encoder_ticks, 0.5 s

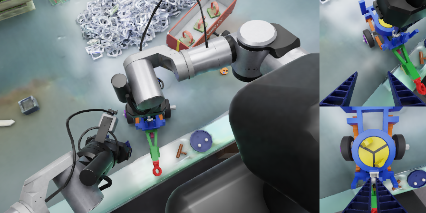R joints -87 -17 72 -79 -75 85 11, 341 58 128, 8 -2 -100, -34 -94 0, 11. L joints -68 95 -92 -139 40 30 45, 312 185 153, 40 -41 -82, -71 -71 0, 65. Camera 92 151 918, 31 -17 -94, -48 -88 0
1057,1854,2872,1151,1196,3019,2172,11,1279,3125,1007,470,2501,2387,2563,65

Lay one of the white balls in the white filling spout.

1069,1858,2882,1156,1205,3006,2169,0,1279,3125,1007,470,2501,2387,2563,65
